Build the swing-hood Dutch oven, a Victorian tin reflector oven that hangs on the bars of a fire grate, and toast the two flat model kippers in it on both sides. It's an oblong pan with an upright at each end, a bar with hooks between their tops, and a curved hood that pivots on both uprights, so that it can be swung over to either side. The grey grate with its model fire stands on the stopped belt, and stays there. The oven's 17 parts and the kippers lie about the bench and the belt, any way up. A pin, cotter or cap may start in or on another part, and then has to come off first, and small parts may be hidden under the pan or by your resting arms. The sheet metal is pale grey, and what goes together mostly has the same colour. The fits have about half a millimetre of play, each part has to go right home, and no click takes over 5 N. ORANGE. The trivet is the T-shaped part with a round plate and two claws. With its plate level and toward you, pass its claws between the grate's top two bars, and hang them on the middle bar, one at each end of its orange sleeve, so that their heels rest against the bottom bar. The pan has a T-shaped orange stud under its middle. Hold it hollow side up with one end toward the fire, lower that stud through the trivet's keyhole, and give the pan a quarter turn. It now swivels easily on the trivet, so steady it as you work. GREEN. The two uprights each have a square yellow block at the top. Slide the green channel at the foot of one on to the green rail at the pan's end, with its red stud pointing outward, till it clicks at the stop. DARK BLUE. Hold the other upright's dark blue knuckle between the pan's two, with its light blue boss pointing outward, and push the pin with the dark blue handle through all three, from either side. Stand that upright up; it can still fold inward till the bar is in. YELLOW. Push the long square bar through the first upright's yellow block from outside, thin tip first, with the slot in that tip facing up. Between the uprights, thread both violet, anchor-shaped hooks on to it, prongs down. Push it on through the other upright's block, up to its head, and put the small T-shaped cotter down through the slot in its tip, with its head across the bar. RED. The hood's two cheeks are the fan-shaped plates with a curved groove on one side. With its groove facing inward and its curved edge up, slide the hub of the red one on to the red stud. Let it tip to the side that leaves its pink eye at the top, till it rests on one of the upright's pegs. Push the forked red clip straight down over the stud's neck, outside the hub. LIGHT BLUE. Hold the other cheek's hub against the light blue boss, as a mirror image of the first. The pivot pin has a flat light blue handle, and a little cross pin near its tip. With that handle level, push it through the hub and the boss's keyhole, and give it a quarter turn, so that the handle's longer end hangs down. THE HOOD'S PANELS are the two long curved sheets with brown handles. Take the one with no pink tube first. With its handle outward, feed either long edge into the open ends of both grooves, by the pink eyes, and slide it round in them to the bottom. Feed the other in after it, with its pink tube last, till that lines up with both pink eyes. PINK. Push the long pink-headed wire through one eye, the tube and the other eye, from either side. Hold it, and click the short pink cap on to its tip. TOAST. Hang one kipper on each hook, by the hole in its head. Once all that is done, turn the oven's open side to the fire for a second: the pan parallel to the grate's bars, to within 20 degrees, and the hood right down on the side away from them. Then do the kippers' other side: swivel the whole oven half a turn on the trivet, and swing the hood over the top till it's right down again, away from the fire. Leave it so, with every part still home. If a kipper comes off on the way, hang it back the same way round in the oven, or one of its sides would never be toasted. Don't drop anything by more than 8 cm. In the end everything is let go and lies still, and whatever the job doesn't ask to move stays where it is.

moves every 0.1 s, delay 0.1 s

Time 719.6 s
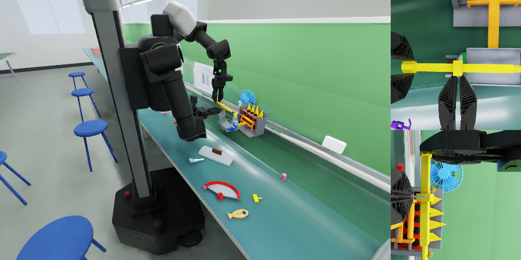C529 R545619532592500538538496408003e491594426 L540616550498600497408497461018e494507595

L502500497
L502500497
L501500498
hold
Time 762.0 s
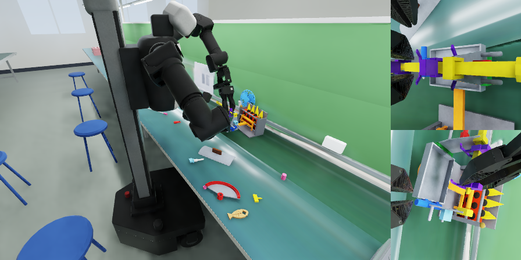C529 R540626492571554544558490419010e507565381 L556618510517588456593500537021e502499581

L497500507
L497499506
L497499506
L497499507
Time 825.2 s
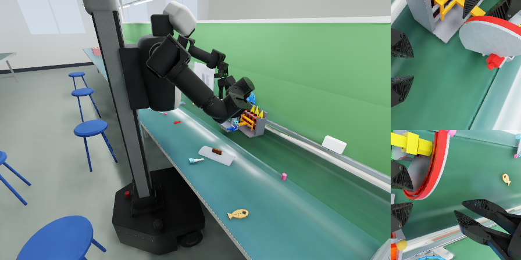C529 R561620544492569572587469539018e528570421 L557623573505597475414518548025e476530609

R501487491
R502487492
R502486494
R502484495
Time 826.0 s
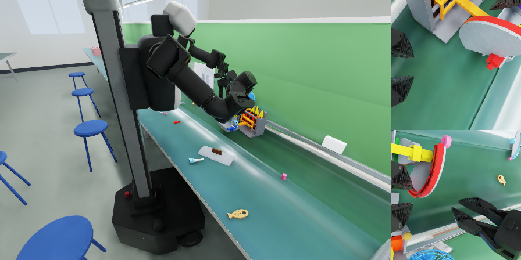C529 R562611539492569571587469539018e529567416 L557623573505597475414518548025e476530609

hold
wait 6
L494503505501501501500e498499501
L478508517505504502500e489497506
L455515533510507504500e475494512
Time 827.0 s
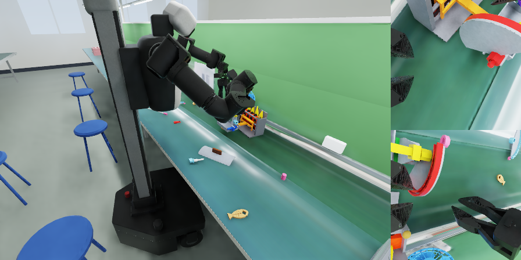C529 R562610539492569572587469539018e530567416 L555624575505597476415516550025e474529610

L432521544512509506500e462492515
L413525546513511508500e450492516
L397527538512512509500e440495514
L389526519508514509500e432499510
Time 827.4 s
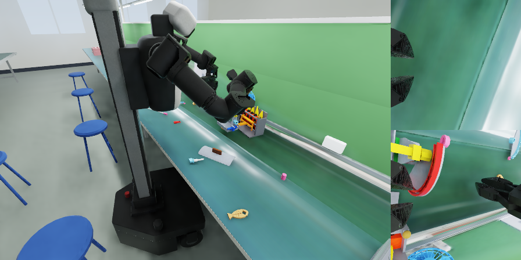C529 R562610539492569572587469539018e530567416 L527633593495600495423499564025e458527615

L389525496503515508500e428506503
L398523471498515505500e428514496
L413518447494515501500e431520488
L434511429492515497500e436526481
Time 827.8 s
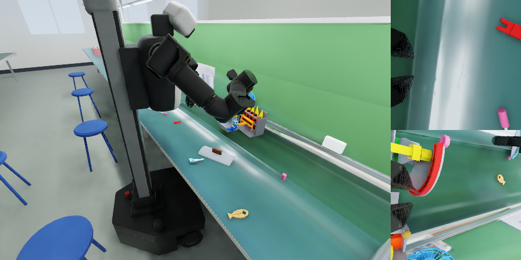C529 R562610539492569572587469539018e530567416 L485642591487599503439490579025e431530616

L456505412489514493500e443534476
L475496409487512491500e455534474
L491489424489509490500e467529476
L499488441492506491500e477523480
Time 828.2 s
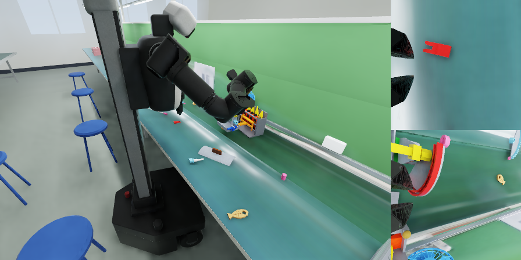C529 R562610539492569572587469539018e530567416 L469643560497600492455506589025e410541608

L501491464495504494500e487514488
L500495484497502498500e495506495
L500499496
hold
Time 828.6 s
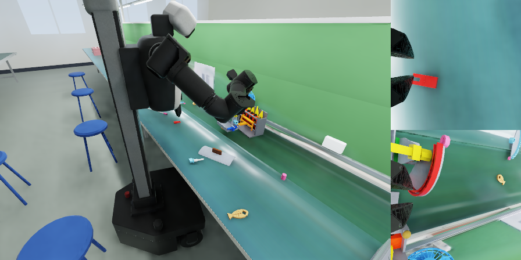C529 R562610539492569572587469539018e530567416 L470640548504599485460515591025e404547603

hold
hold
L496502502502501501500e496504496
L490506505505504501500e490513487
L485511506507507501500e484523478
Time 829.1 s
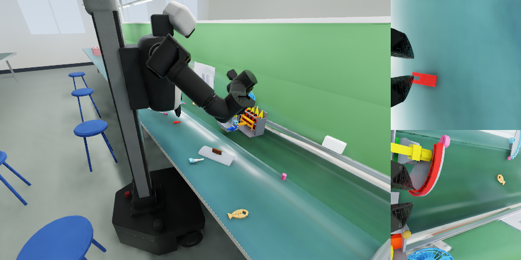C529 R562610539492569572587469539018e530567416 L468641549503599488462512592025e403549601

L484513505508508502500e483529471
L489511503508508501500e487529472
L496507500505505500500e493520480
L499502498e497509491
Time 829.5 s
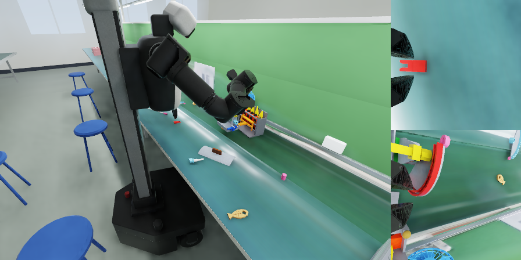C529 R562610539492569572587469539018e530567416 L463645551500600500473500596025e397558592

hold
hold
hold
hold
L500506500500500500513
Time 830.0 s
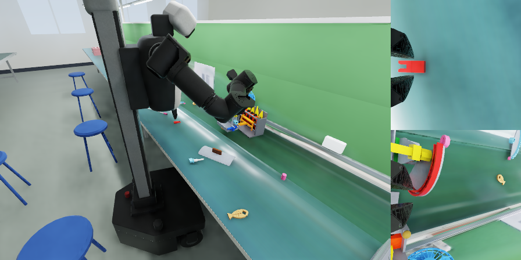C529 R562610539492569572587469539018e530567416 L463646551500600500473500596025e397560590

L501512500500500500513
L500510499500500500510
L500510499
L499513499
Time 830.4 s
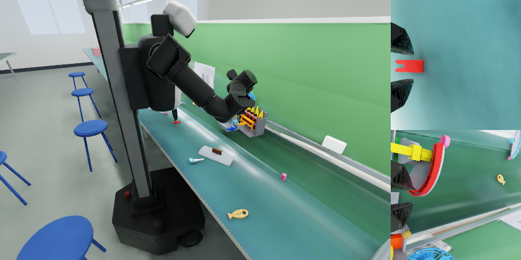C529 R562610539492569572587469539018e530567416 L463649551501600501474499596036e397561589

L499510499
L499508499
L500510499
L499509499
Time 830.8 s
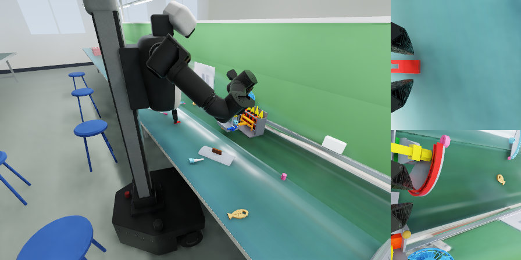C529 R562610539492569572587469539018e530567416 L463653551501600501474499596037e397563588

L499505499
L500502500500500501474
L500501500500500501474
L500501499500500500480
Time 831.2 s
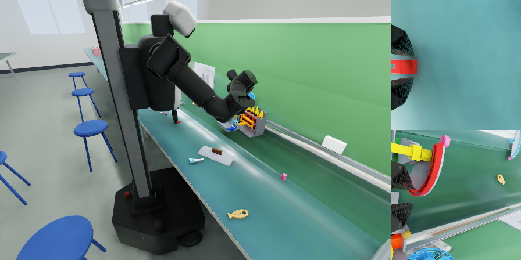C529 R562610539492569572587469539018e530567416 L463655551500600501473499596027e398564587

L499501500500500500490
L499501501500500500490
L499501501500500500490
L499495501
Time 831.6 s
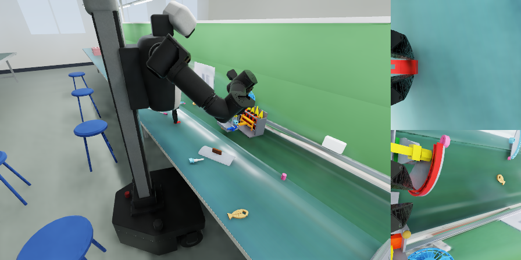C529 R562610539492569572587469539018e530567416 L463655551500600500474500596022e398564587

L499489500
L501485500
L501489501
L501489501
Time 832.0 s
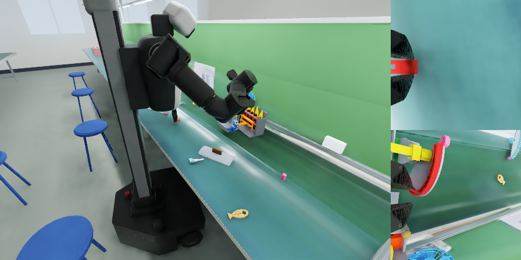C529 R562610539492569572587469539018e530567416 L463651551500600500474500596022e397562588

L500486501
L501485501
L501489501
L501495500
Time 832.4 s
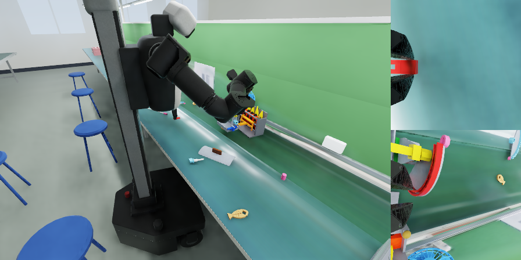C529 R562610539492569572587469539018e530567416 L463646551500600500474500596022e397560590

hold
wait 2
R502497500500499497500e501498499
R504490502500495489500e504493497
R506481504500489478500e508486494
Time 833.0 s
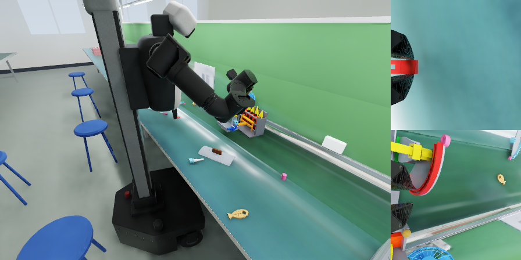C529 R562609539494570571585466541018e530565415 L463645551500600501474499596022e397560590

R503473505500483469500e511480491
R498469504499478463500e513474488
R490469502498474460500e513470487
R482474498496472459500e511468485
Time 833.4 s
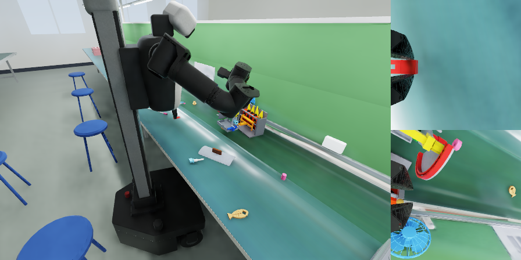C529 R563597541508570571547434559018e534557412 L463645551500600501474499596022e397560590

R476482492494472461500e509468485
R473490487492472464500e507469485
R476498483492474468500e505472486
R480502482492479474500e502476487
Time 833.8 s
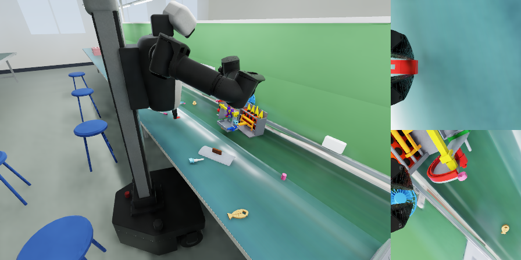C529 R553590538517569570480432571018e538545406 L463645551500600501474499596022e397560590

R486505483493485481500e501482490
R491503489496490488500e500489494
R497502495498496495500e500496497
hold
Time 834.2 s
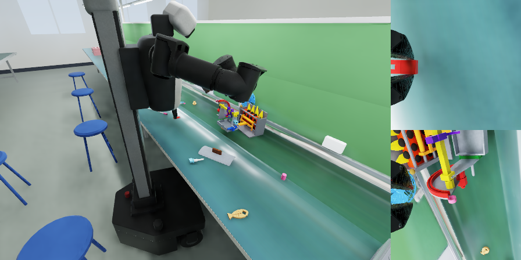C529 R548591532521570569452446569018e538539402 L463645551500600501474499596022e397560590

hold
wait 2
L500500500499499500490e500500500
L501501497497496501490e500502499
L503503494495493503490e502505498
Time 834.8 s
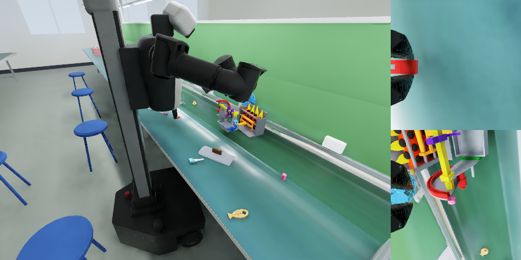C529 R548592532521570568451447569018e538539402 L463645550500600499473501596022e397560590

L505505491492490504490e504509496
L509505489489487505490e504511495
L512504486487483506490e506512495
L517503485486481506490e507514494
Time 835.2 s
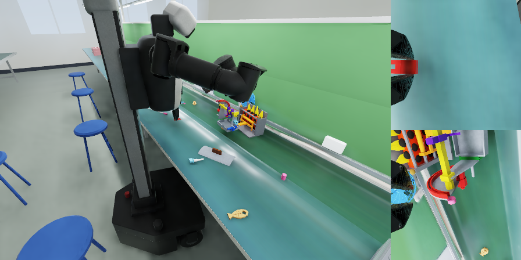C529 R548592532521570568451447569018e538539402 L465646546494599485457511590022e399564589

L521500483483479507490e509516493
L527497483481477508490e511517493
L533494485479477508490e513518493
L538490486478476508490e515519492
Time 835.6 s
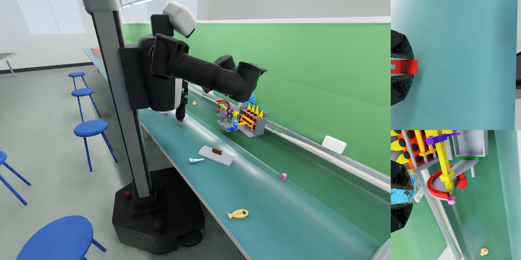C529 R548592532521570568451447569018e538539402 L474645538492590457430526567022e403570586

L543487489477475509490e516518492
L546483491475476509490e518518492
L548479495475476508490e519517492
L550477500474477508490e519516492
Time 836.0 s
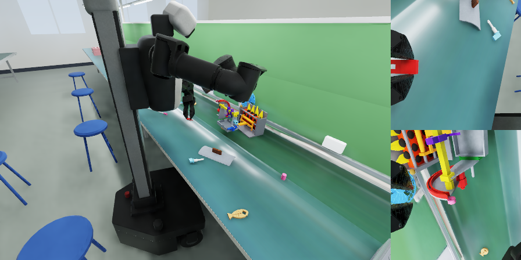C529 R548592532521570568451447569018e538539402 L492637532502568427409532528022e410577583

L550475504473479508490e521516493
L550474508474481508490e522515493
L547474510475482508490e521513493
L543474513476484506490e520511494
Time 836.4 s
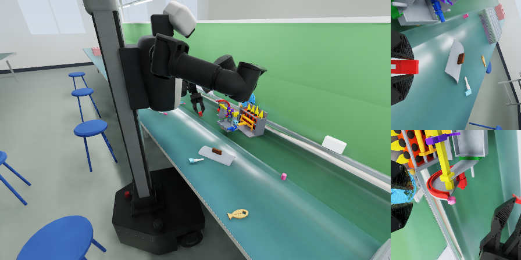C529 R548592532521570568451447569018e538539402 L512626534520537409403523488022e418583581

L539477515478486505490e519509495
L535480515480489505490e518508495
L529482514482491504490e516507495
L523485512486493503490e512505496
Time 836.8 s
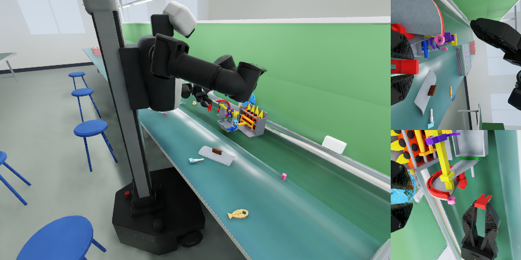C529 R548592532521570568451447569018e538539402 L527616539535510407406508466022e425586579

L516490509490495502490e508503497
L509494506494497501490e504502498
L504499502498498501490e501501499
hold
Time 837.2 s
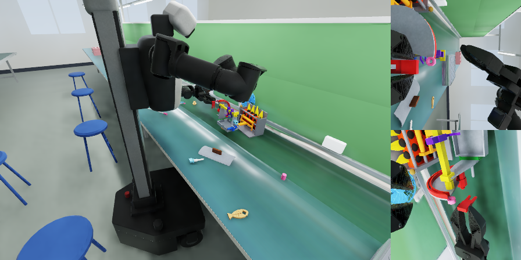C529 R548592532521570568451447569018e538539402 L533612542540499408408500460022e428588578

hold
hold
hold
L509502501499499499490e510503497
L526504501498499499490e528507495
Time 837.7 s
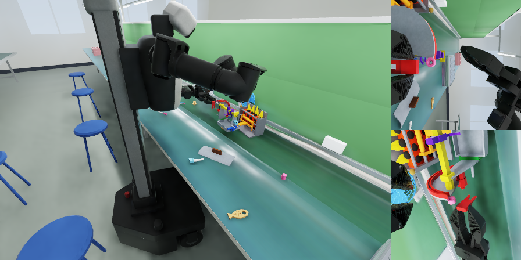C529 R548592532521570568451447569018e538539402 L533612543541499409409500459022e429588577

L531503499498500499490e534507495
L519500499e521504497
L505500499
hold
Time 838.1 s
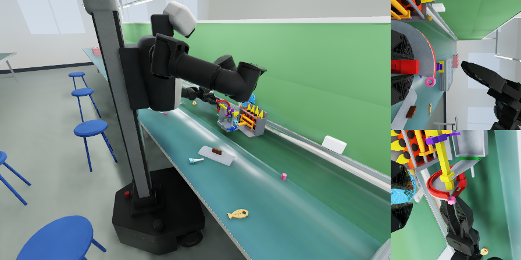C529 R548592532521570568451447569018e538539402 L542613543541497409409500459022e438590576

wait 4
L500502499
L500504499
L500505500
L501504500
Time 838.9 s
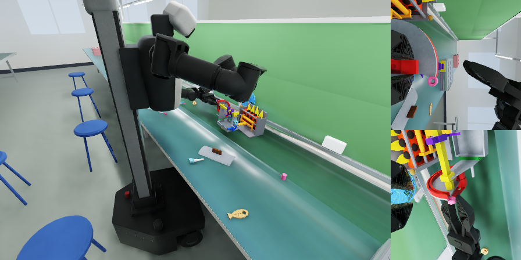C529 R548592532521570568451447569018e538539402 L541614542541497409409500459022e438590575

L501503500
L501503500
L500503500
L500504500
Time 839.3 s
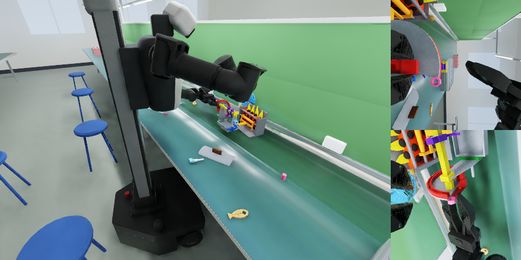C529 R548592532521570568451447569018e538539402 L542615542541497409409500459022e439591575

L500504500
L500504499
L500503499
L500504499e504498505
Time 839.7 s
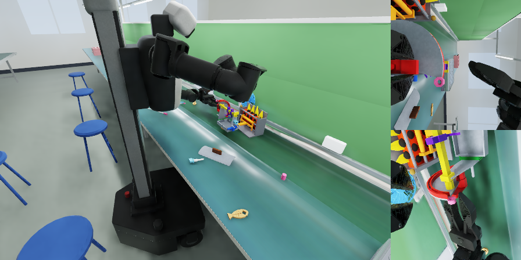C529 R548592532521570568451447569018e538539402 L542617542541497409409500459022e439591575

L500504500e504498505
L500505500
L500504500
L500503500
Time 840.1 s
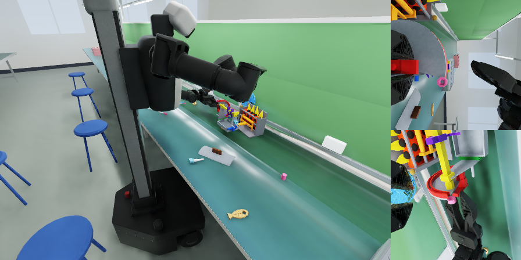C529 R548592532521570568451447569018e538539402 L542618542541497409409501459022e440590575

L500502499
hold
hold
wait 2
L500501500500500500514
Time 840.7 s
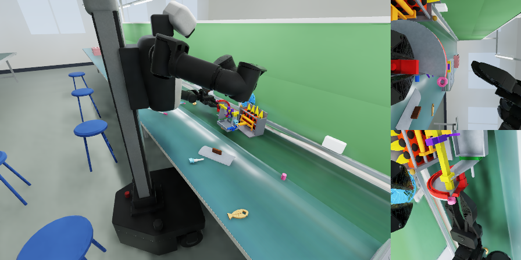C529 R548592532521570568451447569018e538539402 L542618542541497409409501459022e440590575

L500500500500500500508
L500499500500500500505
L500498502
L500498502
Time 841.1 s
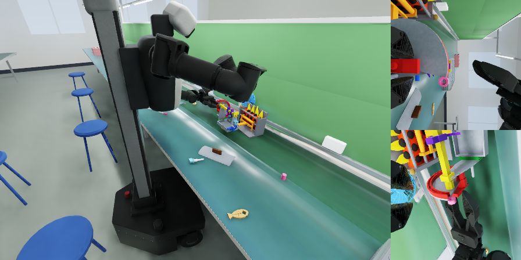C529 R548592532521570568451447569018e538539402 L542619542541497409409500459029e440590575

L501498502
L501498502
L501498502
L501499502
hold
L497500509e499499503
L489501524e498496507
L487502529e498495509
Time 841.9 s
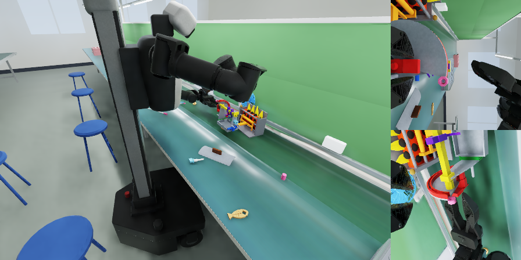C529 R548592532521570568451447569018e538539402 L540618544541496409409501459029e440590576

L494502517e499497505
L499501504
hold
hold
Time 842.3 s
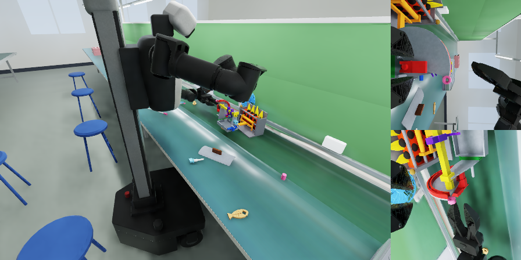C529 R548592532521570568451447569018e538539402 L538619550541497409409501459029e440589578

hold
R497506497498501502500e500500500
R490523487493502505500e500499500
R479545472487502508500e500498499
R468563454480503511500e500497498
R460573436474505513500e500496497
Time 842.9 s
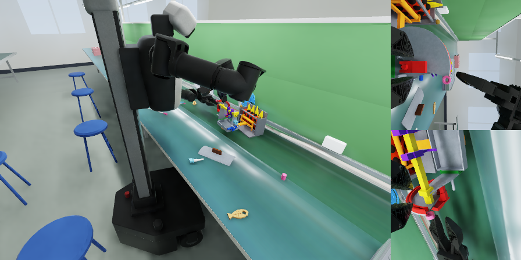C529 R542605524516580557458453578018e538538402 L538619550541497409409501459029e440589578

R454574419470506514500e500495497
R449569404467506515500e499494495
R447559394466506515500e499494494
R448544392466506514500e499494494
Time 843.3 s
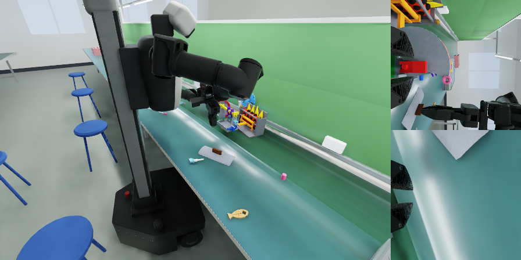C529 R523634489500599516472485595018e538537401 L538619550541497409409501459029e440589578

R452528396468505512500e499494495
R459514410472504510500e499494495
R469505430479504507500e499495496
R482501459488502504500e499497497
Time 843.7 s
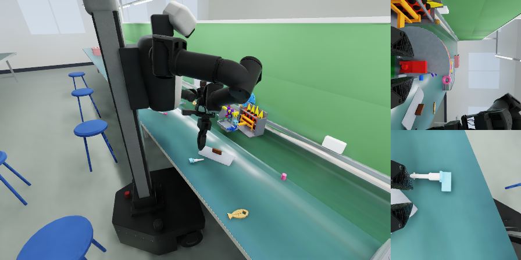C529 R504644450483595474479522595018e538535399 L538619550541497409409501459029e440589578

R493499483495501502500e499499498
R499499497
hold
hold
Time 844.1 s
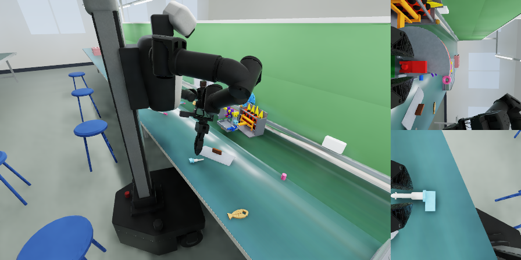C529 R500644443480592467479529594018e538534398 L538619550541497409409501459029e440589578

hold
R500505498500500500510
R499511496500500500510
R497515494500500500508
R496514494
R497509496
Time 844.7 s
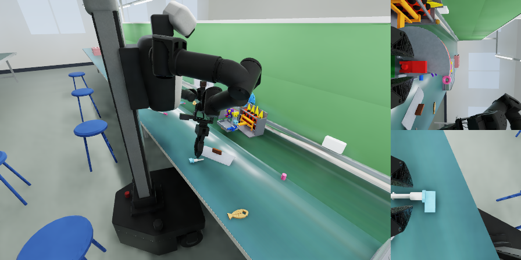C529 R500648441481593467479529594028e537535398 L538619550541497409409501459029e440589578

R497508497
R497509497
R497508497
R498506498
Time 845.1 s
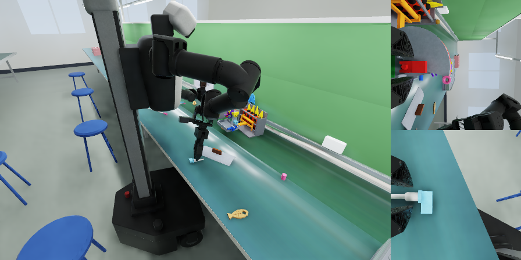C529 R500651440481593467479529594028e537537399 L538619550541497409409501459029e440589578

R499504499500500500477
R499502499500500500477
R499501500500500500484
R499501500500500500493
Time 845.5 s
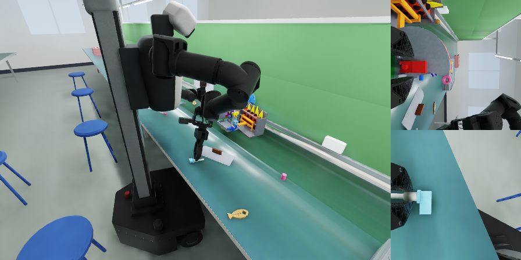C529 R499652440481592467479529593014e537538399 L538619550541497409409501459029e440589578

R499501500500500500493
R499501500500500500493
R499495500
R499489500
R500485500
R501489501
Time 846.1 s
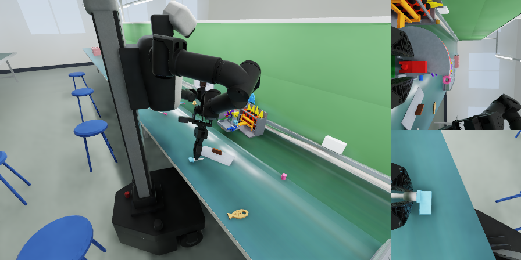C529 R499650439481592467479529593014e537537398 L538619550541497409409501459029e440589578

R501488501
R501486501
R501484501
R501488501
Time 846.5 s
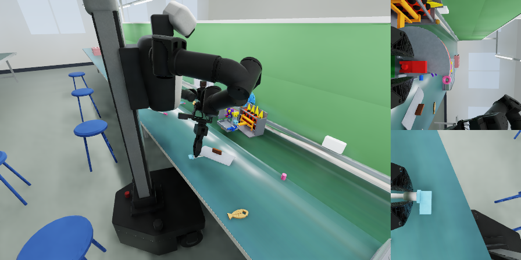C529 R499645439481592467479529593014e536534396 L538619550541497409409501459029e440589578

R501494501
R501498501
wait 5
R503496498501497500490e500495498
R510486493501490499490e499485495
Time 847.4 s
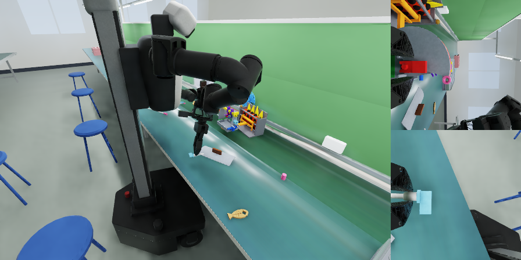C529 R499642440481593467478529593014e536531395 L538619550541497409409501459029e440589578

R519475487501482497490e498473492
R525468482501476496490e496466489
R528466479500475495490e493465487
R525471481499479495490e492470489
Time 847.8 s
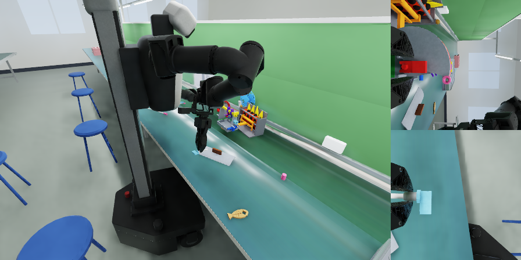C529 R506632433493593465453528584014e535522392 L538619550541497409409501459029e440589578

R517481488499487496490e494481493
R508492495499495498490e497492497
R502498498
hold
